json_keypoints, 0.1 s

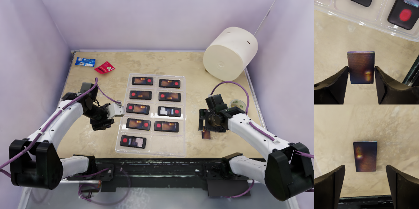R 198 -249 47, 33 -3 -94, -9 -100 0, 70. L 210 259 86, 9 -34 -94, -97 -24 -1, 43. Camera -111 11 859, 48 -1 -88, 0 -100 1
{"right": {"points": [158.7, -245.0, 160.1, 202.3, -203.7, 46.8, 194.4, -293.5, 46.9]}, "left": {"points": [199.9, 299.4, 198.3, 179.7, 251.3, 85.7, 241.2, 266.3, 86.1]}}

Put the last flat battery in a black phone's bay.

{"right": {"points": [158.7, -245.0, 160.1, 202.3, -203.8, 46.8, 194.4, -293.4, 46.9]}, "left": {"points": [174.3, 234.7, 198.1, 152.8, 192.5, 85.1, 202.4, 198.2, 84.5]}}
